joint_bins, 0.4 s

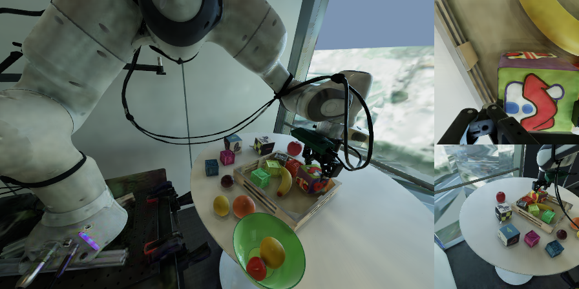R joints 1 46 -13 -81 11 126 -2, 728 -110 77, 2 -1 -100, 19 98 0, 69. Camera 226 -364 427, 33 81 -48, 93 -36 2

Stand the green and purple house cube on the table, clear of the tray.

119 116 124 138 127 105 116 82
